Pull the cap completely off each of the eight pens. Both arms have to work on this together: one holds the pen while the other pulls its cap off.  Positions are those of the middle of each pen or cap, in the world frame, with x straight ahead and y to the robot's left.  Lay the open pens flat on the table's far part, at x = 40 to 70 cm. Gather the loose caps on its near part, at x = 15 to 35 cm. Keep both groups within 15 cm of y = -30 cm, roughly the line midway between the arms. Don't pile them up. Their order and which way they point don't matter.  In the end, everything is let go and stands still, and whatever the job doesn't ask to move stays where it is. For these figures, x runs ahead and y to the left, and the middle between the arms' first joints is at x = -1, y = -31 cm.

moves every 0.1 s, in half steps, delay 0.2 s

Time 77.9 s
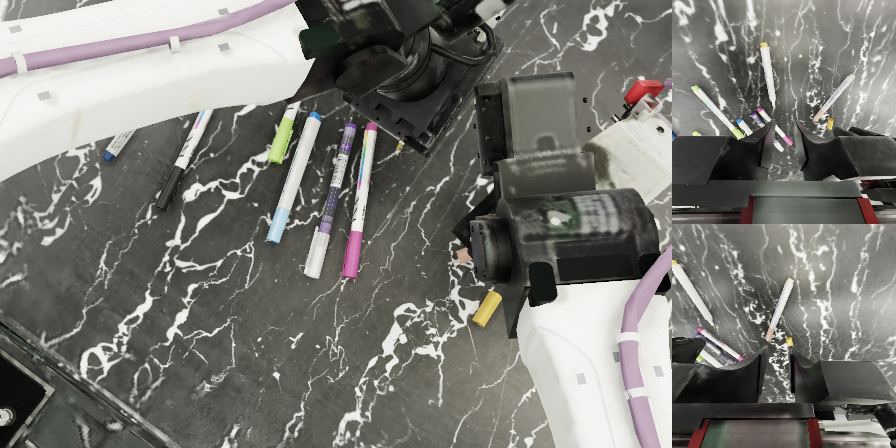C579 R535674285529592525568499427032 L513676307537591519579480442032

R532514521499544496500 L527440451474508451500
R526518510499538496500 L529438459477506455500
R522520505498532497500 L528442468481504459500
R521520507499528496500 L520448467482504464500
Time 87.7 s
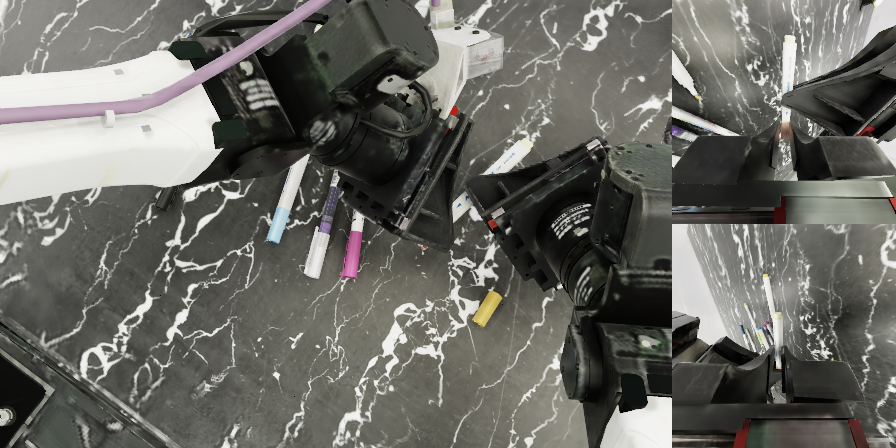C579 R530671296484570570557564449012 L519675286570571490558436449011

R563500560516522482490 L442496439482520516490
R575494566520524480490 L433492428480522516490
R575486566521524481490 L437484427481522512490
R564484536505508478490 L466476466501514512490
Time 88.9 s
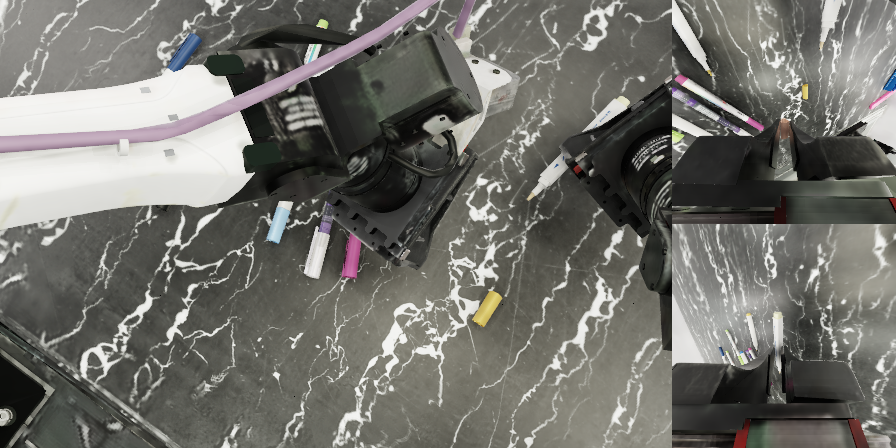C579 R550671304502579561572541444012 L513678284548588499569461439011

R543556445449484464490 L495528542548500531490
R531548452459488471490 L494516535539500523490
R523544461467490475490 L492512529530500519490
R516534469475494479490 L497504525526500513490
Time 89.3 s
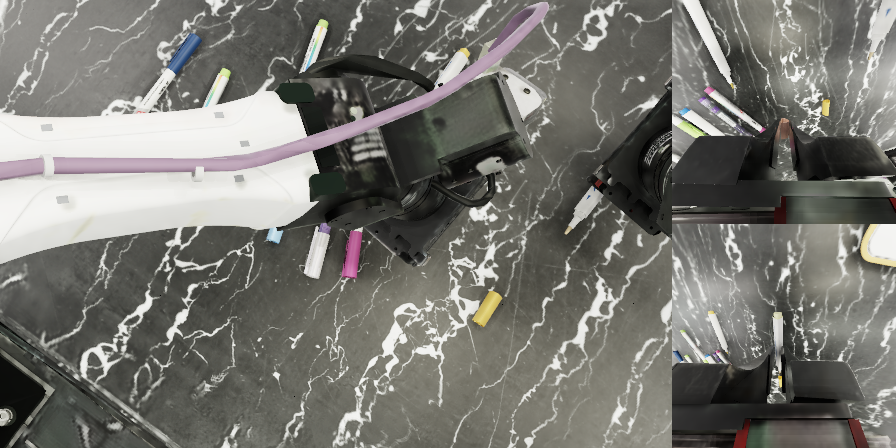C579 R556676301509588546580521444012 L514684288536592516573483434011

R511528481481494482490 L500502523520500510490
R506524488485494484490 L502502516519502508490
R501520489486494486490 L504498515515502506490
R499518488489496489490 L506500513512502503490
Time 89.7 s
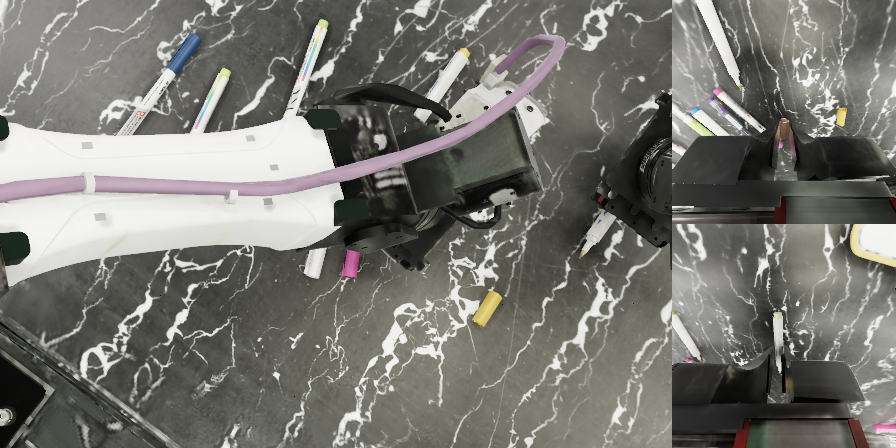C579 R559682297516592535583507445012 L512689290528592526574496433011

R500516490493498491490 L508500514508502501490
R499516493495498494490 L508502514507502499490
R499516493495498494490 L507504512507502499490
R499516493495498494490 L506500511507502499490
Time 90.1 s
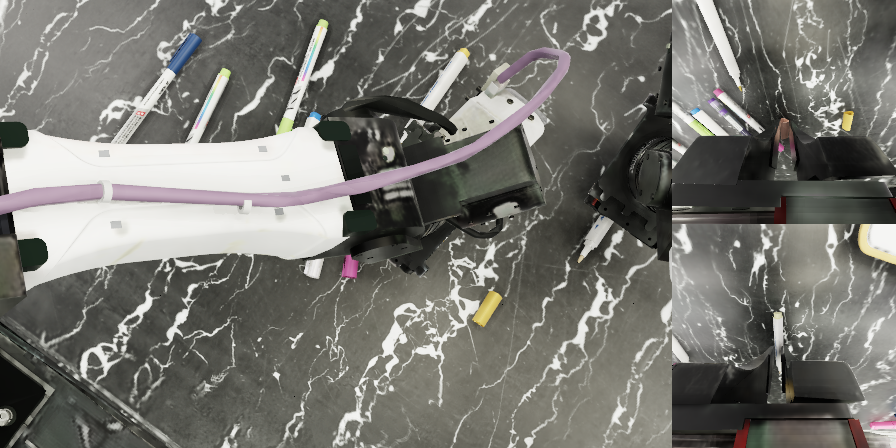C579 R559685297518593531584502446012 L512691290525592529574501433011

R499516493495498494490 L503498510
R499512493498498494490 L502498509
R499510493498498494490 L499498508
R498508494498498494490 L498498507
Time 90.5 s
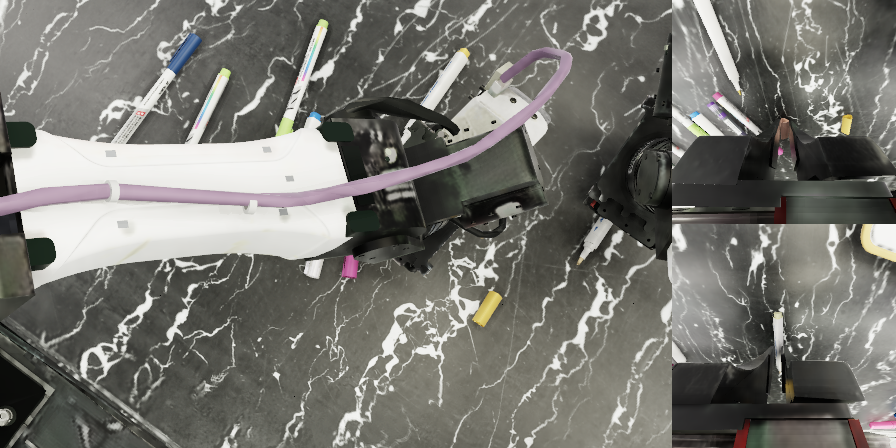C579 R559686297518593531584501446012 L513691291526591530575501433011

R498508491496500495490 L499498506
R497506492 L499498506
R498504494
R501502494
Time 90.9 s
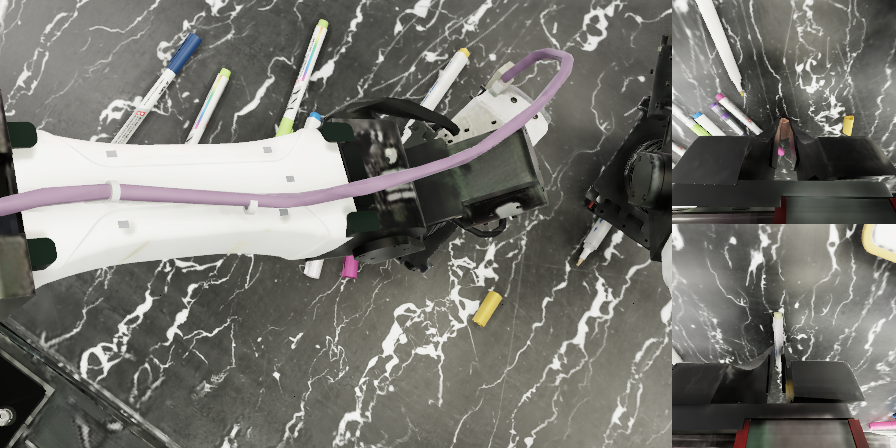C579 R559687297520593531585499447012 L513691292526591532574502433011

hold
hold
hold
hold
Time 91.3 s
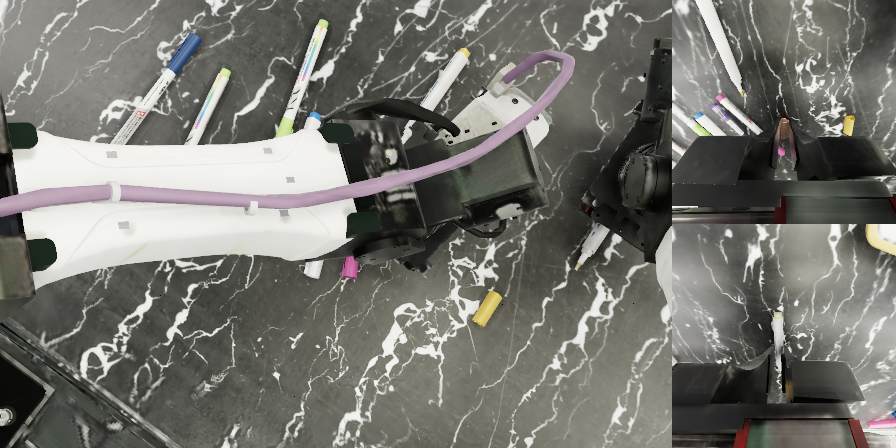C579 R559687296521593529585498447012 L513691292526591532574503432011

hold
hold
hold
hold
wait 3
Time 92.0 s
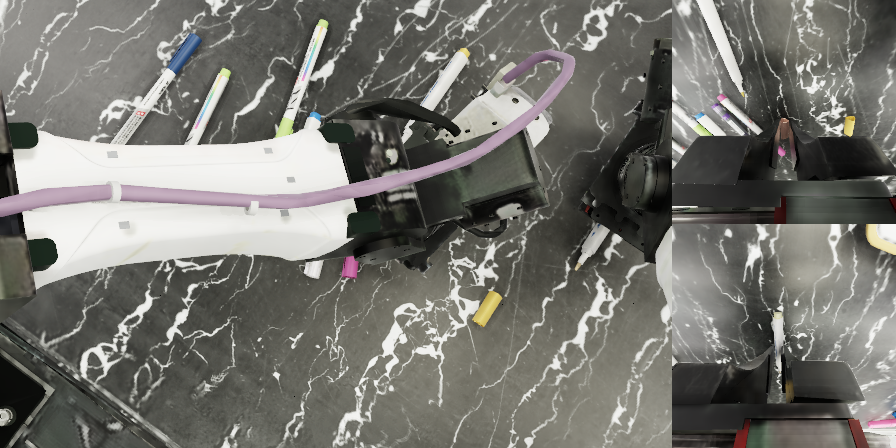C579 R559687296521593529585498447012 L513691292526591532574503432011

hold
R501498502500500500514 L500498497497500500514
R501498502500500500511 L500498500497500500511
R501496502500500500509 L500498497497500500510
hold
L501500494
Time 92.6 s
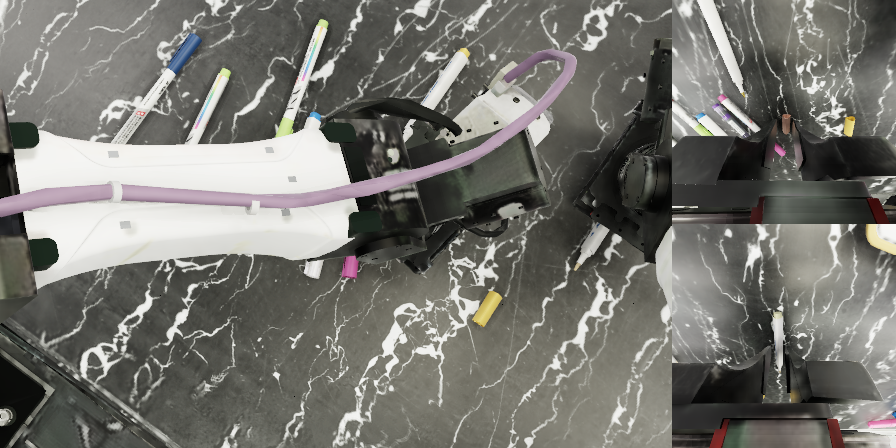C579 R559687296521593529585498447023 L513691292526591533574503432022

L500498497
R500456500 L500464497
R500416500 L502430496
R492388499508500507500 L495406497499490498500
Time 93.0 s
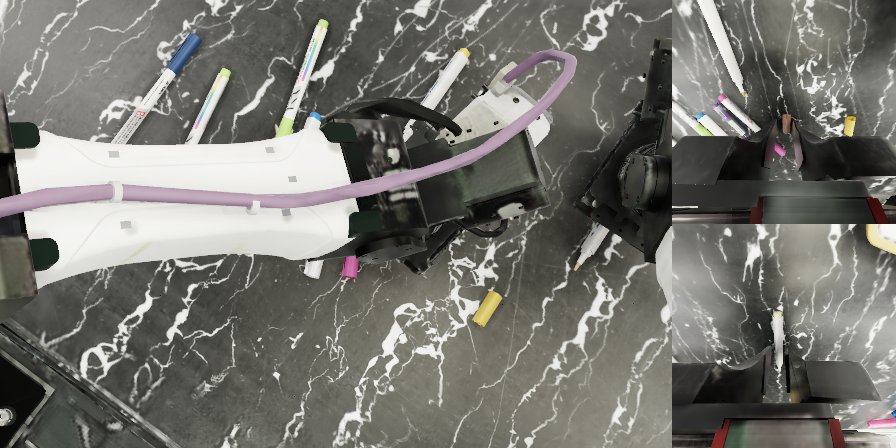C579 R559687296521593529585498447022 L513691292525591532574503432022

R483376495514500514500 L483392495500480497500
R462398487521500527500 L451414490500466497505
R443414492530500538500 L429434487503456498505
R430442499535500544517 L413462487503448498500
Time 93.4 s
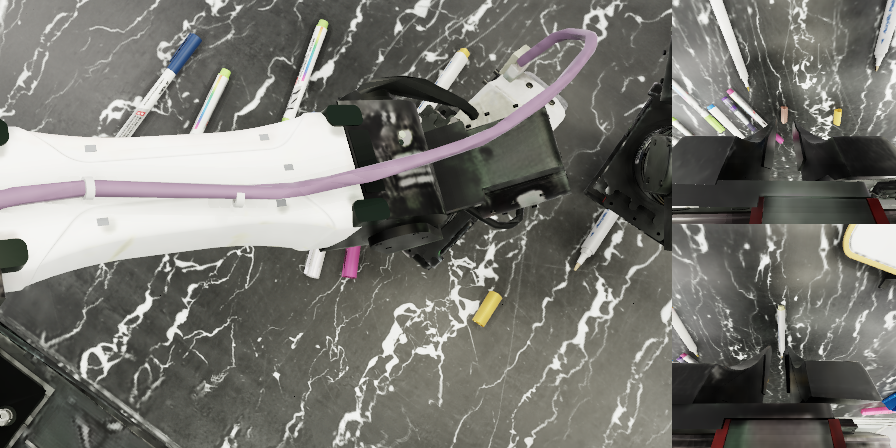C579 R558678296519593530585499447022 L514684292524592531574503433022

R423468502537502550517 L401490484503444500500
R420480515538502551513 L405514483502442503500
R422482524538502549500 L418522486504444502500
R440472530538502539500 L438516493506454498500
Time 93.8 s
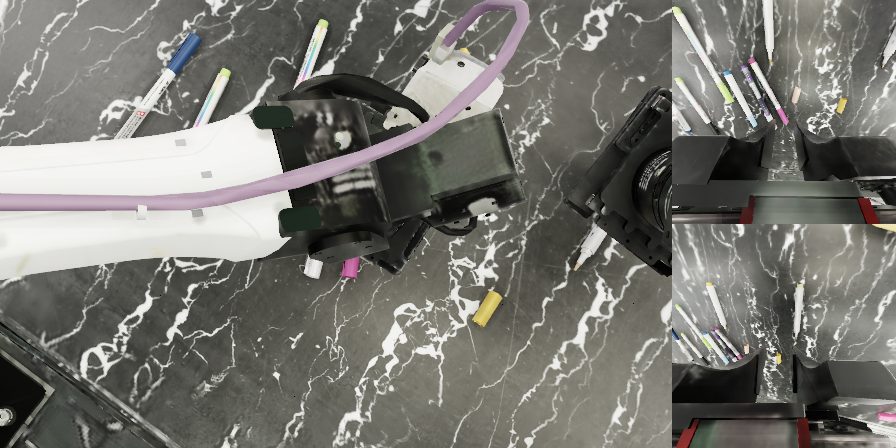C579 R551669293504592540583519448038 L505676289519592535586502449026

R445466533537502534500 L455518498508462497500
R451462531536500530500 L470516501506470495500
R453464527534500530500 L480516503508474494500
R459468522530500525500 L485516504508478494500
